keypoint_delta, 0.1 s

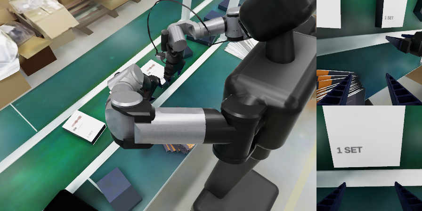R 81 929 815, -6 100 4, 64 0 77, 85. L -9 837 653, 34 82 46, 48 -58 66, 60. Camera 977, 0 82 57, 100 0 0

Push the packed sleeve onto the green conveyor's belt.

R517467485505500503498500497 L500500500503498503498503497
